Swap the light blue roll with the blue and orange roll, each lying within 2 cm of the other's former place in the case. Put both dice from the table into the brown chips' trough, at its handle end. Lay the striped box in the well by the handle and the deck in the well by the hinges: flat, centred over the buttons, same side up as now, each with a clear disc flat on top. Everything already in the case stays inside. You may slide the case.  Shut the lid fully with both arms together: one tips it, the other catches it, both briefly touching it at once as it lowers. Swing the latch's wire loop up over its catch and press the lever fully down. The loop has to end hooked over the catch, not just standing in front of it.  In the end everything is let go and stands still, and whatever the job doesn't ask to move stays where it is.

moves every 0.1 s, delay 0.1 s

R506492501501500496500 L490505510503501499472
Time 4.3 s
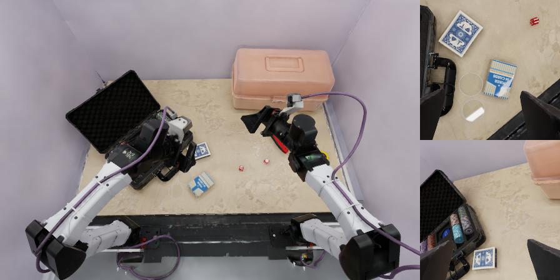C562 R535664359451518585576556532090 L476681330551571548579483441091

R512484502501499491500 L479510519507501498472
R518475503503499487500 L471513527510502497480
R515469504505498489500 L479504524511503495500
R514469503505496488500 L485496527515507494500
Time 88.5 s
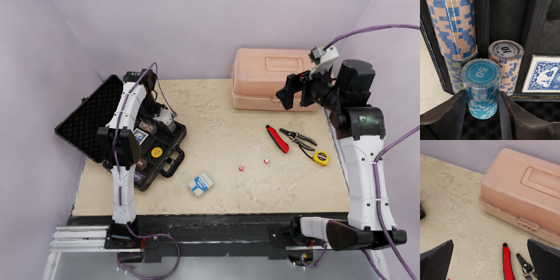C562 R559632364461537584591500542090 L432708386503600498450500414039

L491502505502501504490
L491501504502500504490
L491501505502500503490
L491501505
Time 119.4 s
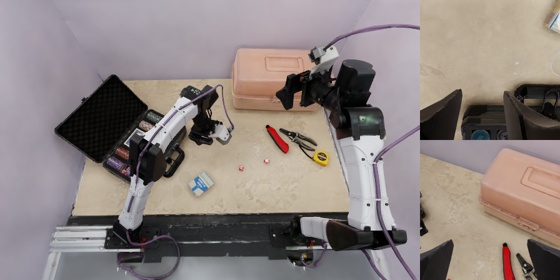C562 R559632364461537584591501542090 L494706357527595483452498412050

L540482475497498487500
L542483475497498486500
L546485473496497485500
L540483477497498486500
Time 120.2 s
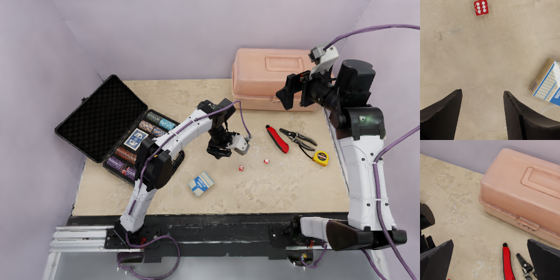C562 R559632364461537584591501542090 L513712343540588474454495411050

L539487481498499486500
L535483486499499486500
L532483488499498486500
L528484488498499488500
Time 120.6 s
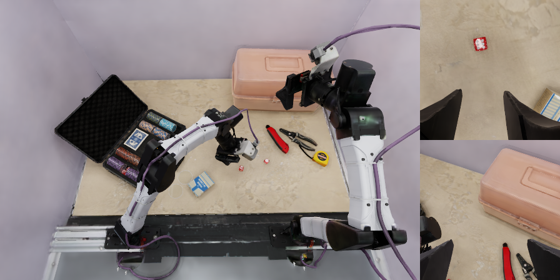C562 R559632364461537584591501542090 L521716339545585472455495411050

L526481489499499488500
L525478490500500489500
L522480490500500490500
L520480491500500490500
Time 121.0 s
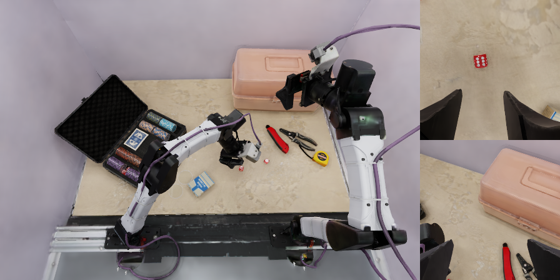C562 R559632364461537584591501542090 L525717337549583472456495410050

L519480491499500490500
L518480491499501491500
L518477492500501491500
L516477493500501492500
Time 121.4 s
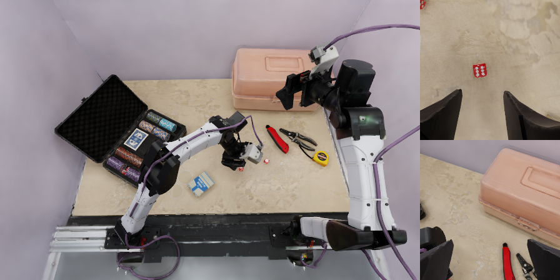C562 R559632364461537584591501542090 L527718335551581471457495410050

L514478494500501492500
L512478495500501493500
L511478495501501493500
L510479495501501493500
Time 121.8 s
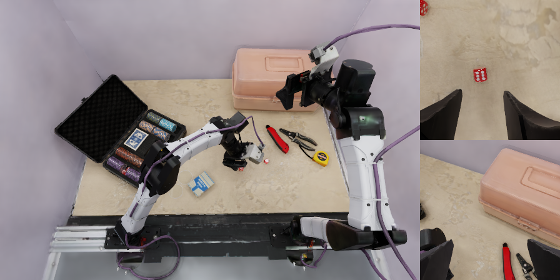C562 R559632364461537584591501542090 L528718335552580471457495410050

L509480496501501494500
L507482497501501495500
L504488499501501497500
L502495501
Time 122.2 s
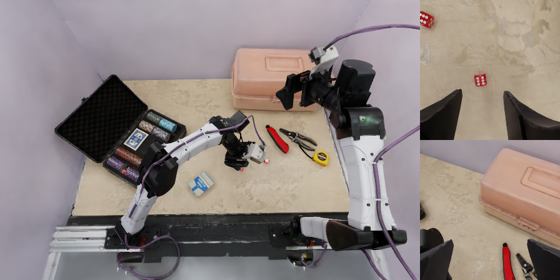C562 R559632364461537584591501542090 L531713333556578471456498410050

hold
L501500502
hold
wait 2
L499502501
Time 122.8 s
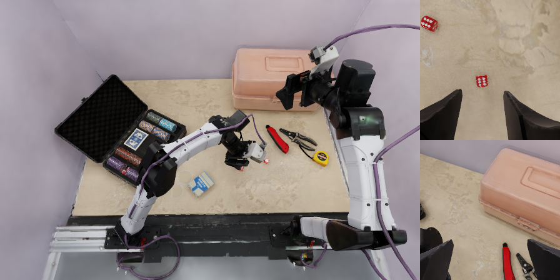C562 R559632364461537584591501542090 L531712334556577471456499410050

L499503500
L498504500
L498504500
L498503500
L502508501499491501492
L507511503499483501492
L506520503500483501494
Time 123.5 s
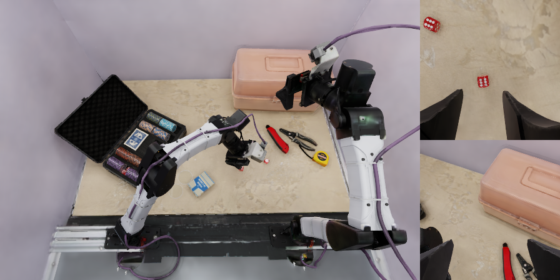C562 R559632364461537584591501542090 L532714334557577472460497409043

L505520504501487500500
L504514507504492498500
L503509510504495498500
L502507509504496498500
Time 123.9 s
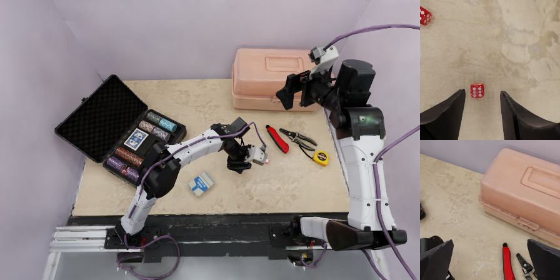C562 R559632364461537584591501542090 L532721332558578475467495406043

L501505508504497499500
L499509506503497500500
L498511505502497500500
L497513504502497501500
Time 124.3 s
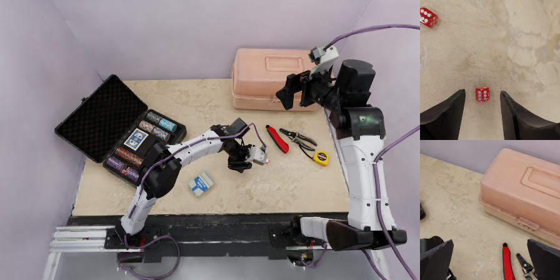C562 R559632364461537584591501542090 L534722334560577477467497406043

L497515504502497501500
L497513504502497501500
L497512504501497501500
L497510504501497502500
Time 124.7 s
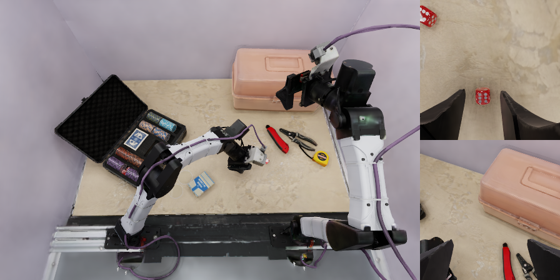C562 R559632364461537584591501542090 L534723334560577478468498405043

L496509503501497502500
L496509503501497502500
L496509503501498502500
L496507503
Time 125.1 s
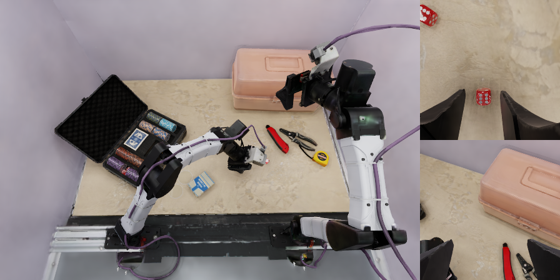C562 R559632364461537584591501542090 L533724334560577478468498405043

L497505503
L498504502
L498503501
L499502500
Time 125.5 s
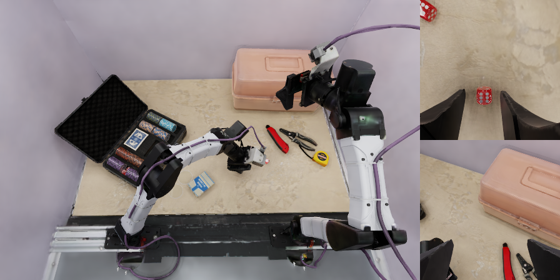C562 R559632364461537584591501542090 L533725334560578480469499405043

hold
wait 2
L500501500499500500460
L500501500499500500460
L500501500499500500472
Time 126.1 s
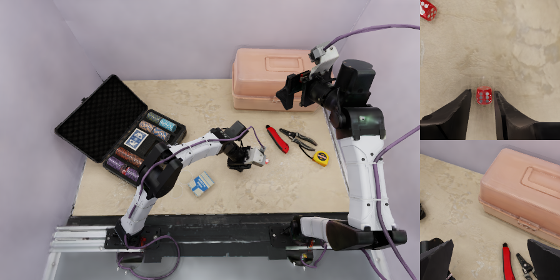C562 R559632364461537584591501542090 L533725334559578480469499405016

L500501499500500500485
L501501499500500500485
L500501499500500500485
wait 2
L500478500
L500456500
L499436500
L499420501
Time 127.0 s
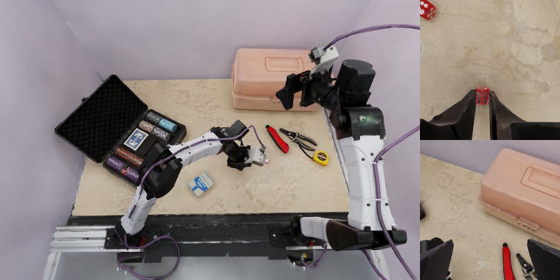C562 R559632364461537584591501542090 L533721335559578479470498405016

L482429498501501501490
L464443493501502505490
L461460491501503506490
L455472495503503506490
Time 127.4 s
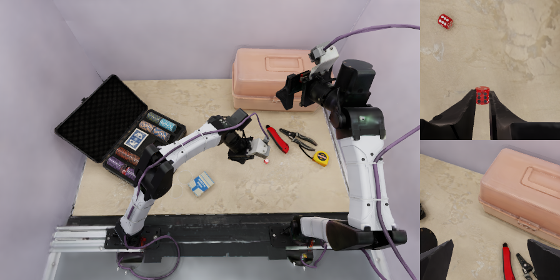C562 R559632364461537584591501542090 L530706334557579479469497405016

L450482498504503507490
L445487497505504508490
L443486498506505508490
L444485499507506507490
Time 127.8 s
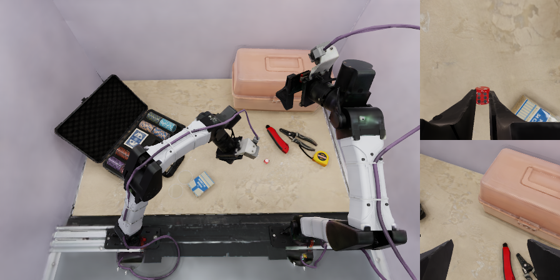C562 R559632364461537584591501542090 L516704333551583479468496405016

L445486498507506507490
L445487498507506507490
L444488498506506508490
L445489497506506508490
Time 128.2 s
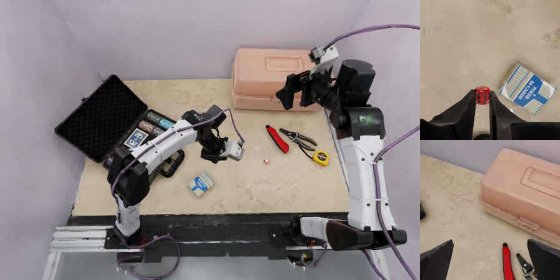C562 R559632364461537584591501542090 L502703333545587481465498406016

L444490497506507508490
L443490495505507509490
L444490495505507509490
L443491495505507509490
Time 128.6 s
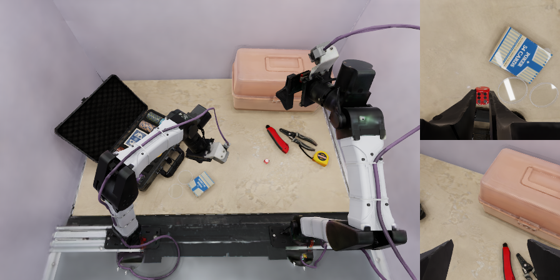C562 R559632364461537584591501542090 L487702334538591483462499407016

L443492494505507509490
L442492493504507509490
L457492493503506507490
L457493493503507508490
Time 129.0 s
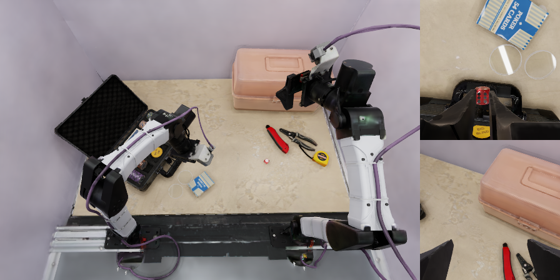C562 R559632364461537584591501542090 L473702334532594487460501408016

L455496492503507508490
L447497491503507509490
L455496492502505508490
L456497492502506508490
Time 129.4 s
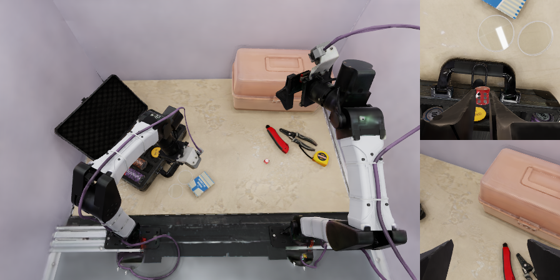C562 R559632364461537584591501542090 L461703334526596489457501410016

L457500492502507509490
L454503490502507509490
L457502492502507509490
L464501493502507507490
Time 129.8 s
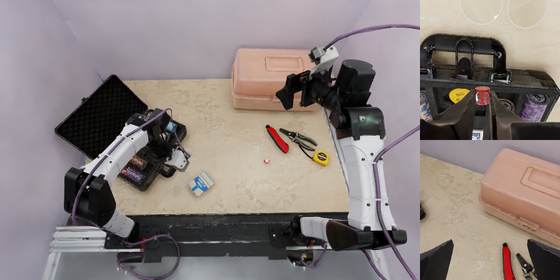C562 R559632364461537584591501542090 L450705333520597490455500411016

L471500494502506506490
L475501494502506505490
L479499496502505505490
L483498497502505504490
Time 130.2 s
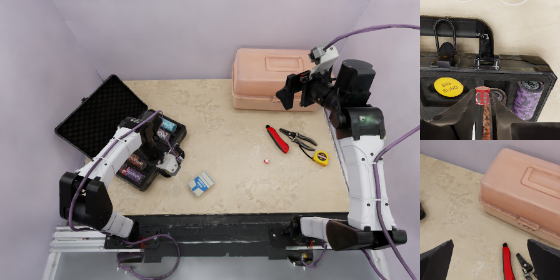C562 R559632364461537584591501542090 L443707332516598490452499412016

L484497497502504504490
L484498496501503503490
L484497496501503503490
L485497496501503503490
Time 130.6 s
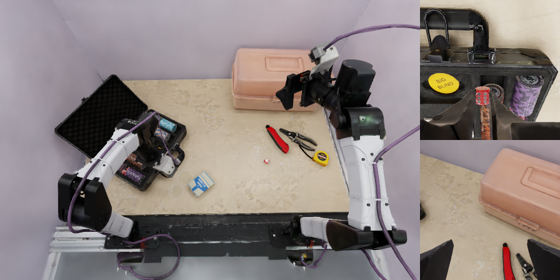C562 R559632364461537584591501542090 L440707332514599491451499413016

L489496496501503503490
L491496495501503503490
L493495495501502502490
L494495495
